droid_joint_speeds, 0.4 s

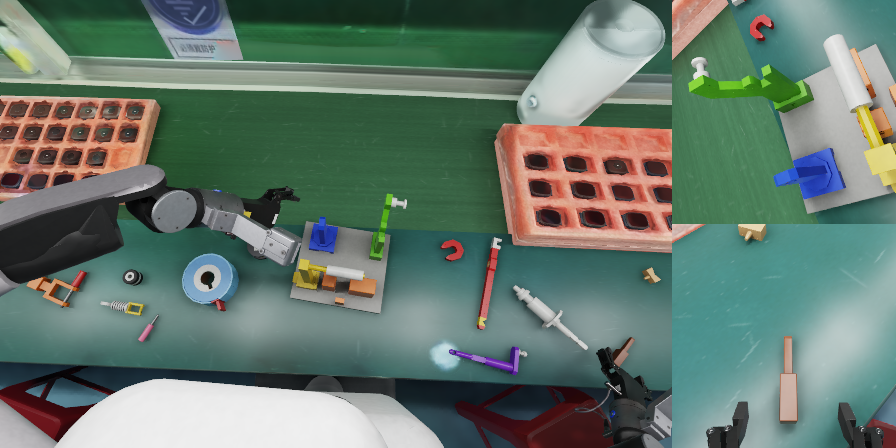R joints -59 16 47 -105 54 21 -6, 126 -637 38, 51 -52 -68, -72 -70 -1, 69. L joints -94 61 110 -121 -19 19 -36, 380 73 195, 27 -51 -82, -81 34 -47, 67. Camera 142 -32 841, 33 1 -94, 4 -100 0

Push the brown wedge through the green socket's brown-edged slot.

[0.04, 0.05, -0.07, 0.09, -0.01, -0.12, -0.01, 0.00, 0.00, 0.00, 0.00, 0.00, 0.00, 0.00, 0.00, 0.05]
